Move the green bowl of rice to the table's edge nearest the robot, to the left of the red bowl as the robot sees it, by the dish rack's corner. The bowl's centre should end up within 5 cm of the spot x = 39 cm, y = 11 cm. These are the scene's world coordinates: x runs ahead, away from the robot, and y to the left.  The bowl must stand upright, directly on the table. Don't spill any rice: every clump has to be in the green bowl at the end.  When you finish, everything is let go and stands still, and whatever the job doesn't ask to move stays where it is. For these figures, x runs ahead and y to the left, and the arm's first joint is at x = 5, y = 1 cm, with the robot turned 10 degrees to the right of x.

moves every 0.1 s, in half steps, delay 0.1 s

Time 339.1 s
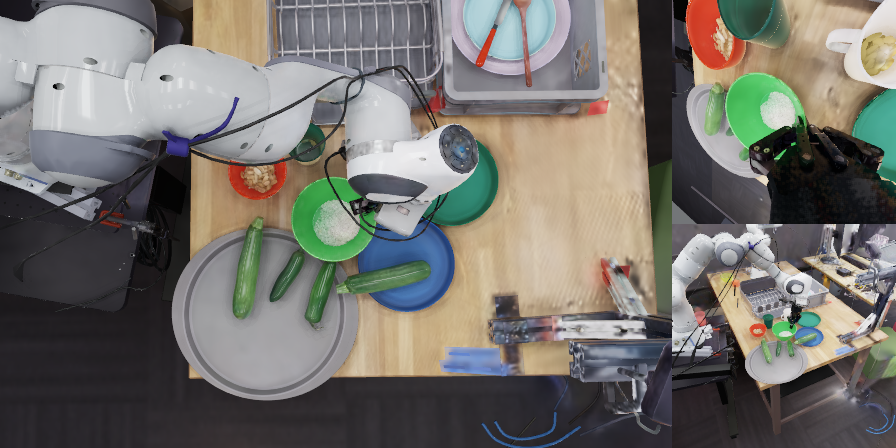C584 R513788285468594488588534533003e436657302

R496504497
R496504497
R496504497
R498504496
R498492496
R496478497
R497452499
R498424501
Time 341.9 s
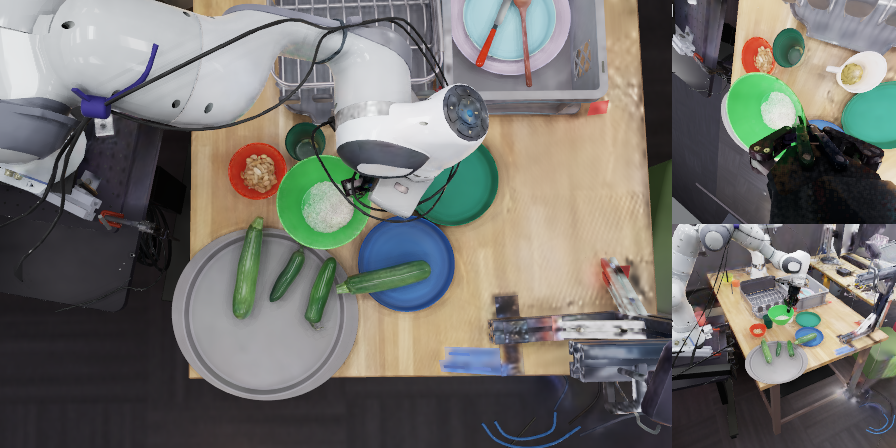C584 R509758289468594488588534533003e424640305

R504508500
R504506500
R505504502
R504502500
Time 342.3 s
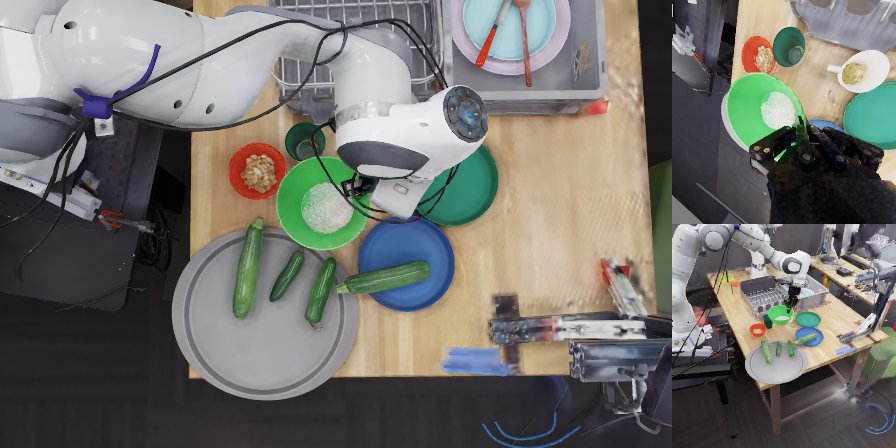C584 R509758288468594488588534533003e424640305

hold
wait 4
R486500509500496500497
R471498519500492500497
R442494537500482500497
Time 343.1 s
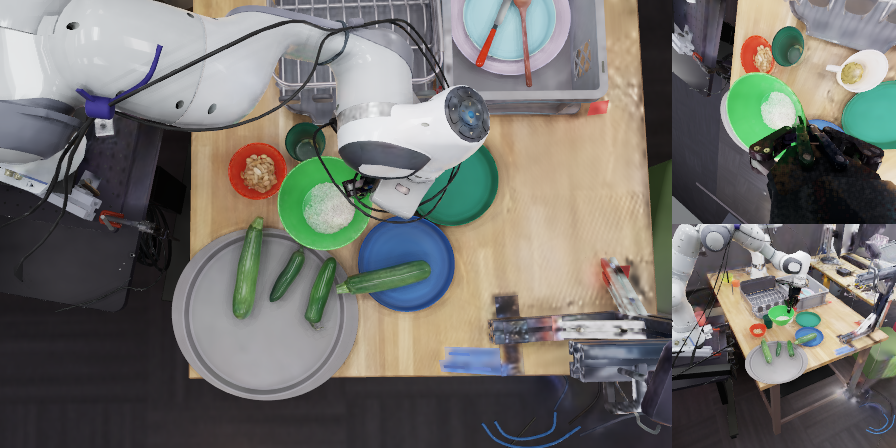C584 R509759289468594488588535534003e423640306

R416490552500474500497
R388480570499462498497
R367472583498452496497
R353468587497444495497
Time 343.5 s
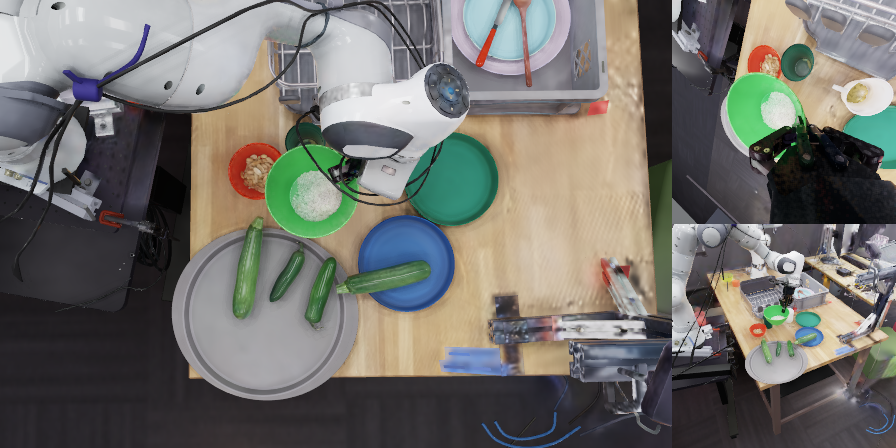C584 R500759299468594486581535546003e418634309

R347470588496440493497
R348472585496436493497
R351476582496436493497
R354480580496436493497
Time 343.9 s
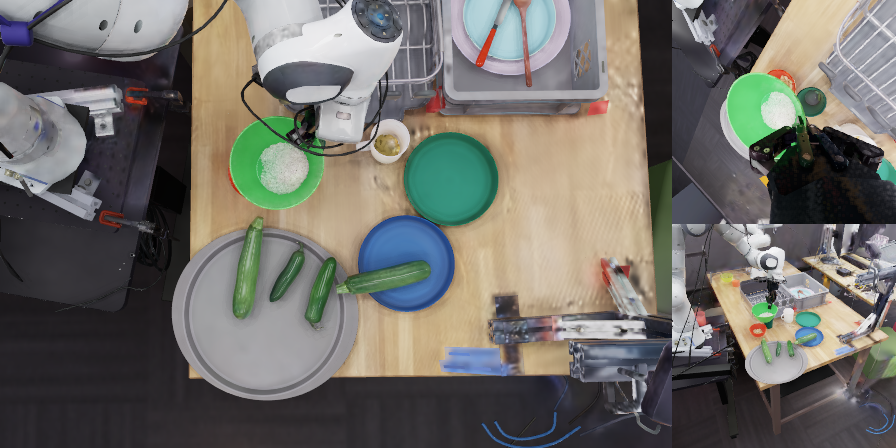C584 R482757314473594478565534568003e403625315

R358482578496436493497
R361488579496434493497
R363492580496434493497
R369504584496438491497
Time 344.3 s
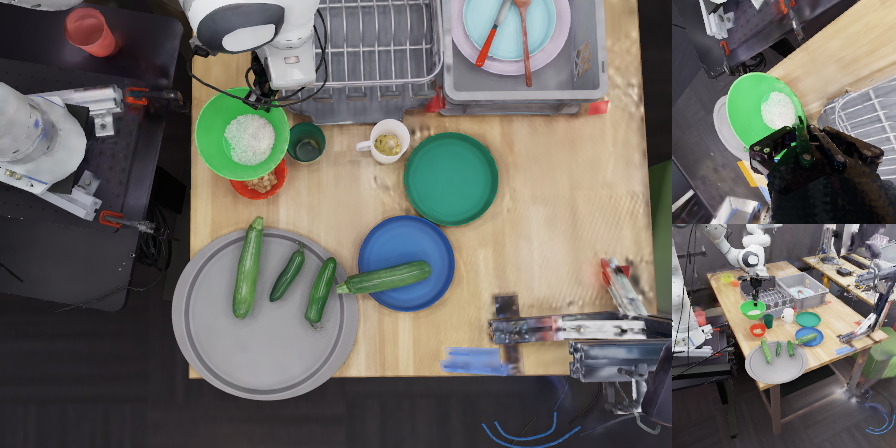C584 R464756330481594472541533585003e388619320

R376514587496440491497
R394538589496452493497
R412558589496462493497
R447590575496476493497
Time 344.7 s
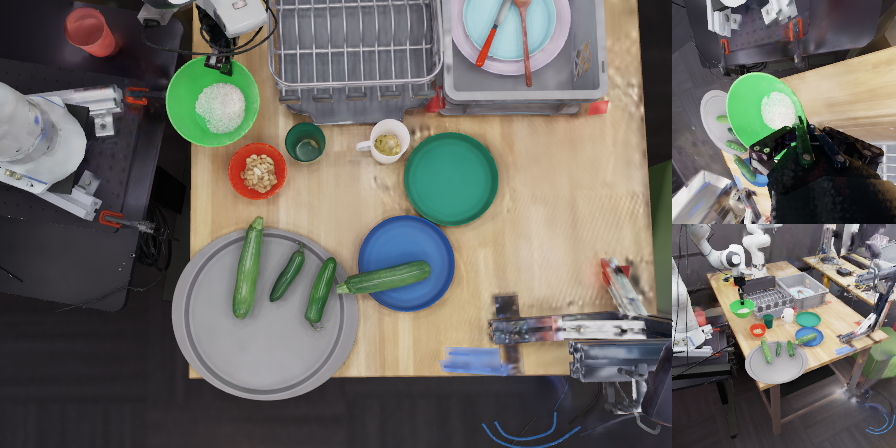C584 R448760346490594468519533592003e381617324

R475616563497488495497
R495628545
R505632533
R512612525
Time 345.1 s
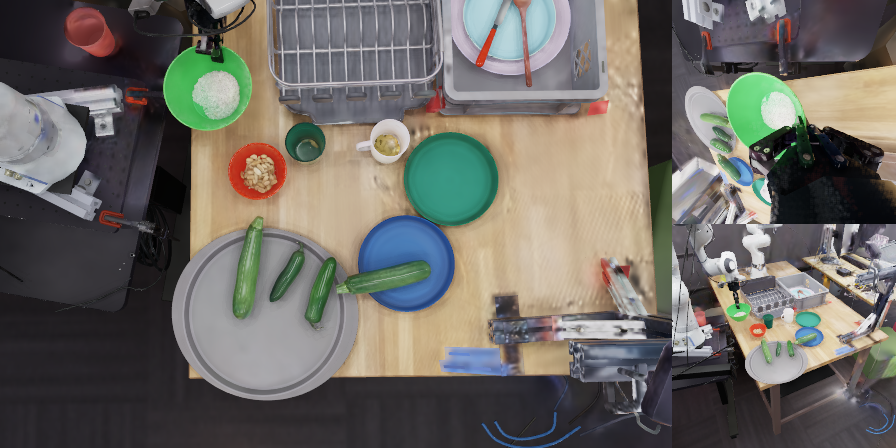C584 R445774353495594466514535593003e392621327

R515592517
R513566514
R511548513
R505528511
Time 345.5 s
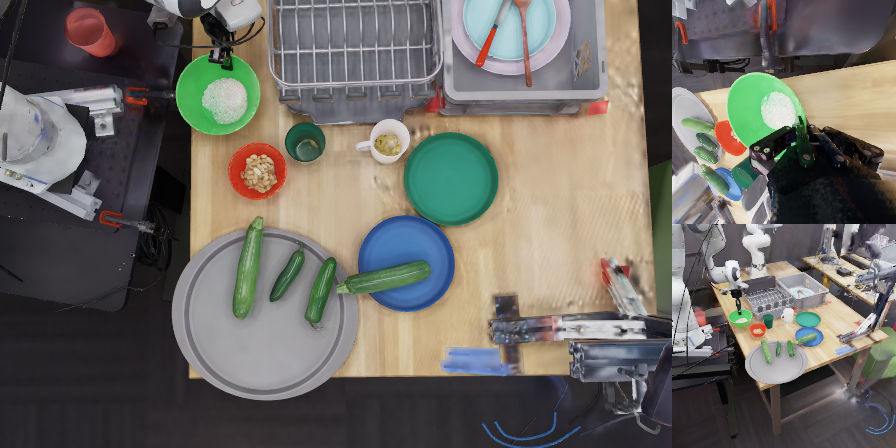C584 R447786354492594466515535593003e405627328

R503514510502498495497
R500506509502498495497
R497502508501498493497
R497502508502498495497
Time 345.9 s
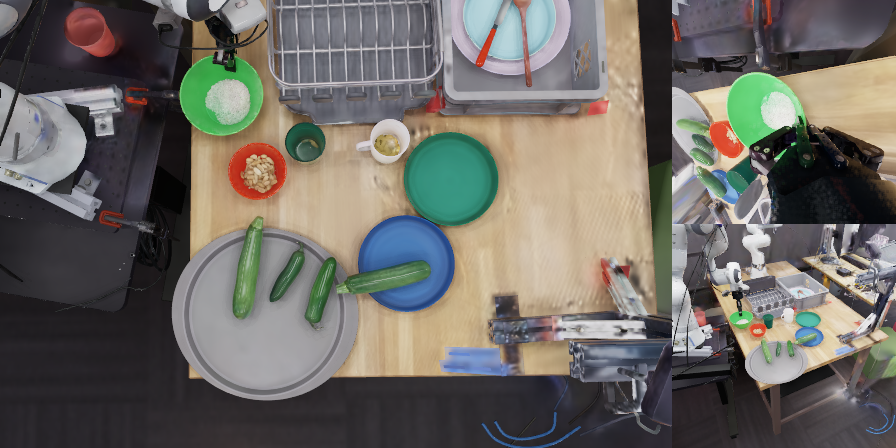C584 R448788354492594466515535593003e408628329

R496502506
R495502503
R494502501
R494502501
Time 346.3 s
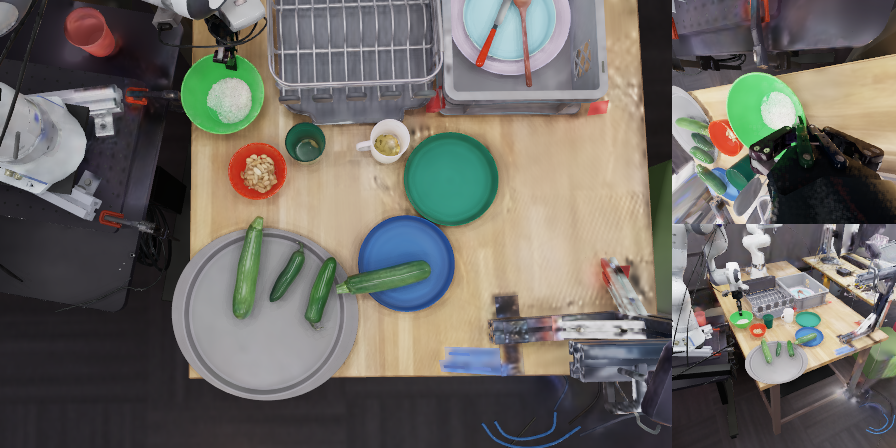C584 R448788355494594466515535593003e408628329

R494502501
R494500501
R494500501
R496500500
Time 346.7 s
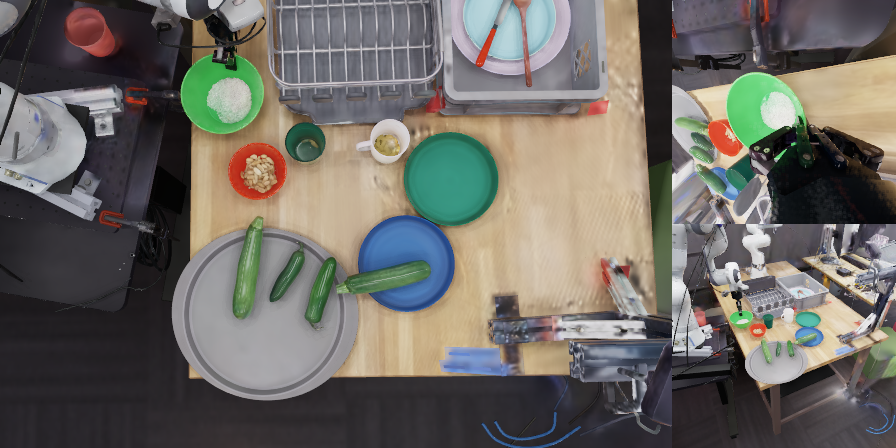C584 R448788355495594466514534593003e408628329

R496500500
R496502500
R496502500
R496502500
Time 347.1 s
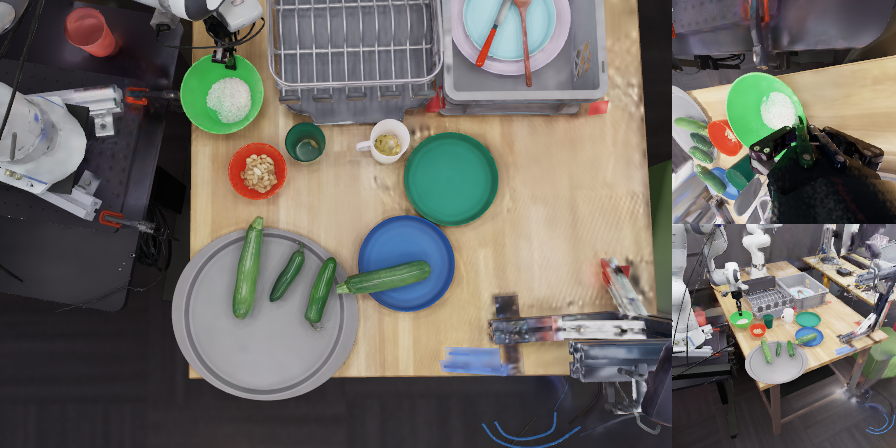C584 R448788355495594467514534593003e408628329

R496502500
R496502500
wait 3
R497502499500502500533
R497500499500502500533
R499490503498500501531
R508474507498500501522
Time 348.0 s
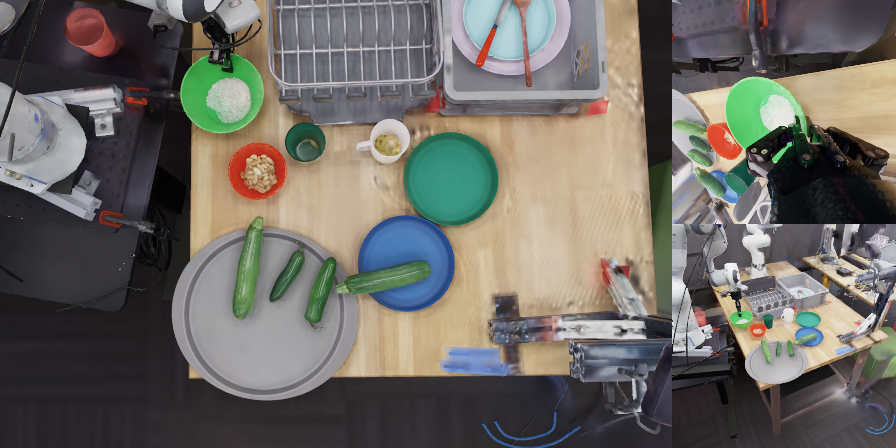C584 R446789355494594467515533593023e407628329

R516446514497498499513
R520420517
R525388515496494497540
R526366512494494496540
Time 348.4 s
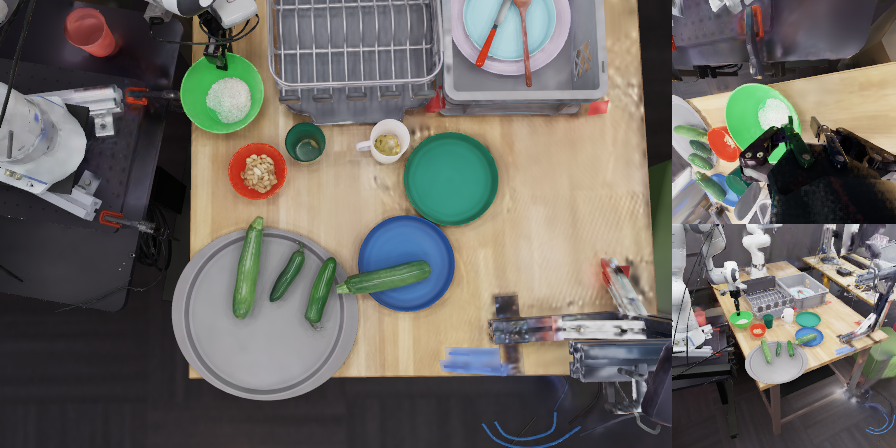C584 R445784359492595470518531593039e403625329

R524354504494492496540
R519350497492492497539
R514366493493492499531
R512382488493492499522
